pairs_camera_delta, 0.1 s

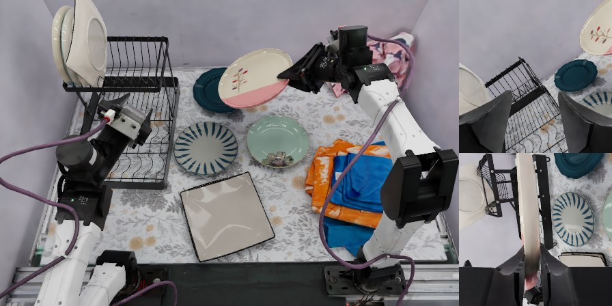R 140 -194 895, -65 -25 72, 52 55 66, 13. L -198 -105 766, 44 -83 34, 83 52 22, 54. Camera 964, -2 -52 -86

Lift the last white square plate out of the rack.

R: position x=+36 y=-23 z=+47 rotation rx=+0.9 ry=+5.5 rz=+9.2 grip=-13 | L: position x=-24 y=-10 z=+3 rotation rx=-9.8 ry=+5.8 rz=-3.6 grip=-7
